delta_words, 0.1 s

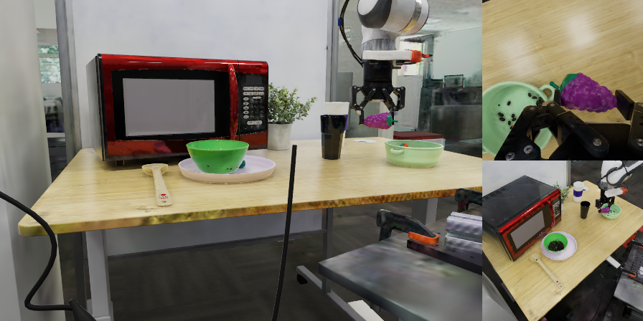R 366 100 998, -4 97 -25, -100 -2 8, 75. Camera 219, 0 20 98, 100 0 0

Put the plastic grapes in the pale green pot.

R right 51 up 3 away 22 tipaway 2 ccw 11 tipright 1 close 40
